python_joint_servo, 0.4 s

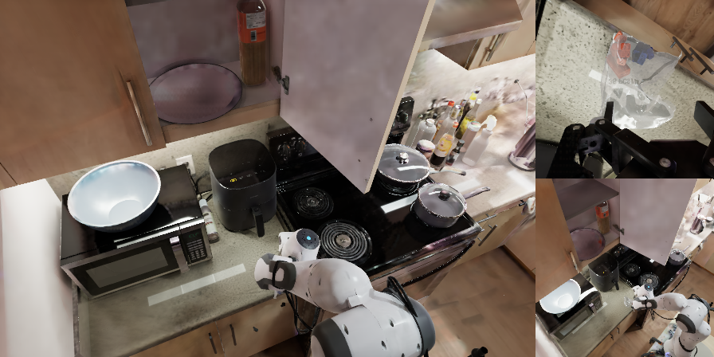R joints 23 -3 -30 -150 25 160 -56, 482 -46 124, 24 13 -96, -47 88 0, 88. Camera -36 240 1279, 62 -29 -73, -42 -91 1
arm.servo_j([0.409, -0.058, -0.523, -2.623, 0.428, 2.787, -0.982])
arm.gripper.move(0.088)

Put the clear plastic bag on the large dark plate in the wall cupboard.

arm.servo_j([0.448, 0.074, -0.515, -2.577, 0.717, 2.824, -1.222])
